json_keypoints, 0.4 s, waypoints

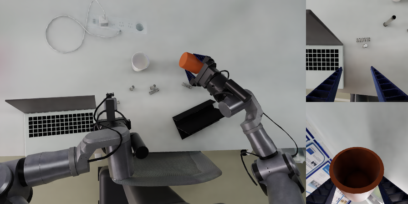R 564 -190 105, 73 27 -63, -68 28 -67, 76. L 316 169 123, 37 3 -93, 9 -100 0, 64. Camera 292 202 912, 11 -25 -96, -3 -97 25
{"right": {"points": [476.9, -222.8, 180.7, 597.2, -203.7, 137.6, 531.8, -177.1, 73.1]}, "left": {"points": [271.5, 164.9, 235.0, 319.2, 127.1, 123.4, 311.9, 210.7, 123.5]}}

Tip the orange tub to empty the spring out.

{"right": {"points": [471.4, -256.8, 179.2, 586.9, -223.7, 137.4, 532.7, -225.1, 72.3]}, "left": {"points": [271.4, 165.1, 234.9, 319.2, 126.9, 123.3, 311.8, 211.2, 123.4]}}
